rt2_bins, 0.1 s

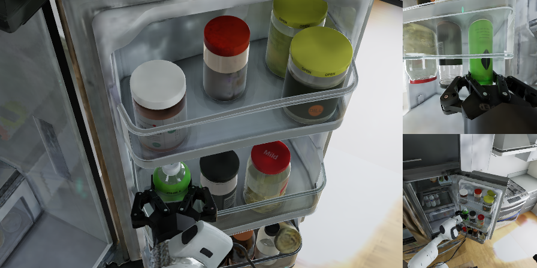R 446 -312 442, 59 -75 -29, 79 61 2, 57. Camera 128 88 1329, 30 -47 -83, -84 -54 0

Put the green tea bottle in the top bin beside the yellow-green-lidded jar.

0 126 130 132 122 123 128 206
